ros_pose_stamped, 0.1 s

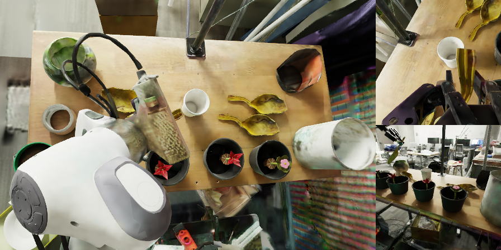R 549 147 310, 42 -52 -74, -88 -43 -20, 28. Camera 444 211 842, 16 -21 -97, -2 -98 21
pose: {position: {x: 0.5487, y: 0.1475, z: 0.3103}, orientation: {x: 0.774, y: -0.522, z: 0.343, w: 0.105}}
gripper: {position: 0.0276}

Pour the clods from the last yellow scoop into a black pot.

pose: {position: {x: 0.5680, y: 0.1467, z: 0.2915}, orientation: {x: 0.769, y: -0.588, z: 0.242, w: 0.069}}
gripper: {position: 0.0000}
